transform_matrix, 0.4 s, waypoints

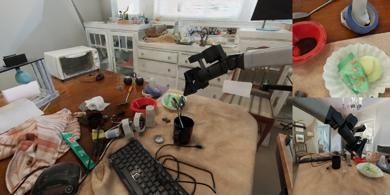R 539 -146 153, 76 -14 -64, -22 -97 -5, 74. Camera 373 522 509, 46 -73 -51, -85 -53 0
matrix: 0.613 -0.225 0.757 0.539 -0.182 -0.973 -0.141 -0.146 0.769 -0.052 -0.637 0.153; gripper: 0.074

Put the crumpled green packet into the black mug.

matrix: 0.638 -0.228 0.736 0.540 -0.196 -0.972 -0.131 -0.148 0.745 -0.061 -0.664 0.133
